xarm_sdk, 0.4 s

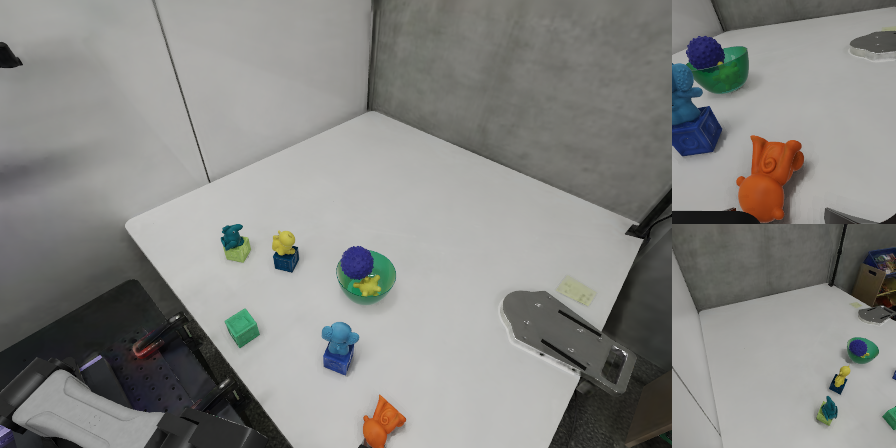R 336 -381 36, 86 41 -30, 37 -91 -19, 74. Camera 168 -418 741, 52 50 -69, 70 -71 1
arm.set_servo_cartesian([336.0, -381.2, 35.8, -147.6, -69.3, -8.5])
arm.set_gripper_position(850)

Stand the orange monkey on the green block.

arm.set_servo_cartesian([340.0, -378.0, 45.3, -147.6, -69.3, -8.0])
